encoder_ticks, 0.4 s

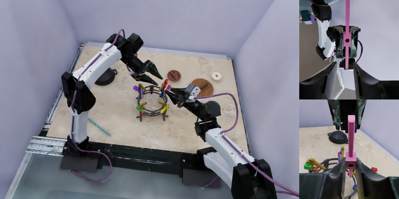R joints 20 57 19 53 -39 -3, 262 -97 261, 50 85 18, 82 -53 21, 16. L joints -31 119 123 -82 57 -89, 282 -42 297, -34 -78 -53, 84 -50 20, 31. Camera -118 -37 864, 47 3 -88, 10 -99 2
2271,2693,2260,2649,1599,2014,16,1693,3404,3442,1110,2697,1034,31

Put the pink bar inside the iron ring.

2276,2694,2248,2654,1590,2014,0,1693,3404,3442,1110,2698,1031,30
